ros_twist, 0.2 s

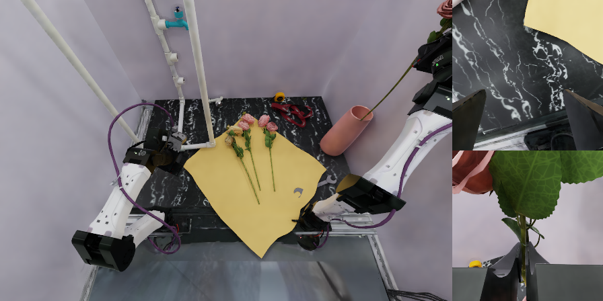R 371 -523 561, 94 -31 11, -31 -95 -9, 3. L 218 277 160, 48 -7 -87, -43 -89 -16, 86. Camera -122 25 852, 51 2 -86, 0 -100 -2

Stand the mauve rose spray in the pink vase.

right_twist: {linear: {x: 0.031, y: -0.022, z: 0.001}, angular: {x: 0.02, y: -0.01, z: 0.00}}
right_gripper: {position: 0.000}
left_twist: {linear: {x: 0.000, y: 0.000, z: 0.000}, angular: {x: 0.00, y: 0.00, z: 0.00}}
left_gripper: {position: 0.086}
